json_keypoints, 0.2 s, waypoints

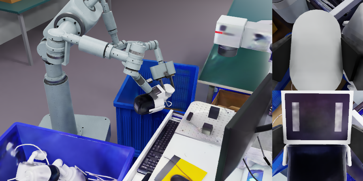R 446 -71 586, 49 30 -82, 51 -86 -1, 88. L 552 -13 581, 34 -46 -82, -86 -50 -8, 58. Camera 515 -1621 1666, -9 82 -56, 99 11 0
{"right": {"points": [387.1, -107.1, 683.5, 419.1, -24.8, 586.0, 473.8, -117.9, 585.2]}, "left": {"points": [511.2, 42.0, 679.5, 518.7, -33.0, 578.3, 585.8, 6.3, 584.2]}}

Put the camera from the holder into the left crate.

{"right": {"points": [378.1, -112.9, 692.7, 411.4, -31.5, 594.8, 465.2, -125.2, 594.8]}, "left": {"points": [512.2, 40.9, 683.2, 531.0, -28.0, 583.6, 574.0, -2.8, 586.8]}}
